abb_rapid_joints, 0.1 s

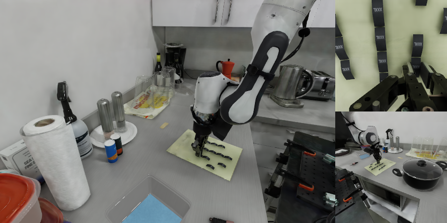R joints 8 32 6 -132 -15 164 24, 486 150 16, 0 0 -100, -7 100 0, 17. Camera 259 645 495, 56 -69 -47, -77 -63 1
MoveAbsJ [8.4,32.1,6.1,-132.2,-14.7,163.7,23.8], vmax, fine, tool0;
g_MoveTo 17.4;

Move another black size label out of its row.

MoveAbsJ [8.3,31.7,6.2,-132.4,-14.6,163.5,23.7], vmax, fine, tool0;
g_MoveTo 0.2;
